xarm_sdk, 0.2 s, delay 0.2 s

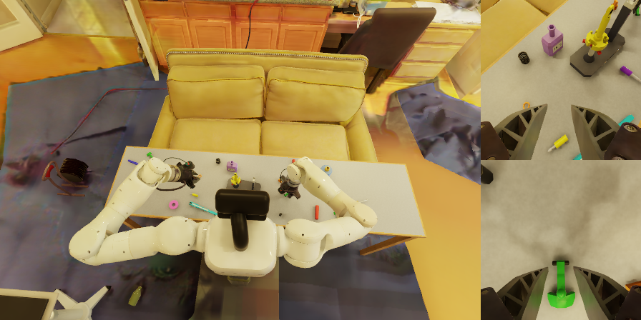R 349 -238 227, -4 5 -100, 80 60 0, 27. L 342 237 393, 34 -45 -83, -80 -60 0, 27. Camera -164 -8 1500, 49 3 -87, 6 -100 0
right.set_servo_cartesian([349.1, -238.3, 227.1, -179.8, -3.8, 126.8])
right.set_gripper_position(266)
left.set_servo_cartesian([341.9, 237.4, 393.3, -179.9, -34.0, -53.4])
left.set_gripper_position(268)

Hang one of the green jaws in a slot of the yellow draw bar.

right.set_servo_cartesian([348.3, -237.3, 221.1, -179.8, -3.8, 126.9])
right.set_gripper_position(229)
left.set_servo_cartesian([342.0, 237.3, 393.1, -179.8, -34.0, -53.4])
left.set_gripper_position(275)
